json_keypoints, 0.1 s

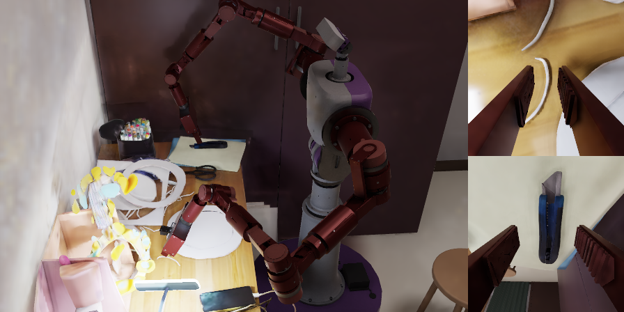R 447 -416 66, -34 1 -94, -1 -100 -1, 54. L 587 222 39, 44 -15 -88, -31 -95 1, 22. Camera 501 1496 1272, -9 -82 -56, -99 11 0
{"right": {"points": [487.4, -417.2, 178.8, 447.3, -378.9, 66.2, 446.4, -452.6, 65.6]}, "left": {"points": [533.3, 240.4, 144.8, 580.0, 202.5, 38.9, 593.0, 242.0, 38.7]}}

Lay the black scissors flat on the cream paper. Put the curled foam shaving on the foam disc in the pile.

{"right": {"points": [483.9, -362.7, 175.1, 454.5, -322.5, 59.8, 452.5, -396.8, 58.3]}, "left": {"points": [533.3, 240.5, 144.8, 579.9, 202.4, 38.9, 593.1, 242.2, 38.7]}}
